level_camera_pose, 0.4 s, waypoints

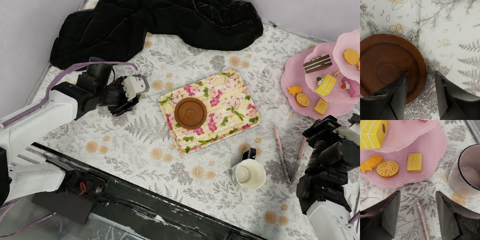R 418 644 117, 57 36 74, 80 -1 -61, 49. L -170 741 218, 53 82 21, 37 0 -93, 36. Camera 765, 0 98 21, 100 0 0
R604661279557536574580499439049 L457685304553582521537500407036

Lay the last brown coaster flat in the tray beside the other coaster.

R604661279557537574580499439050 L457685304553583520537500407032
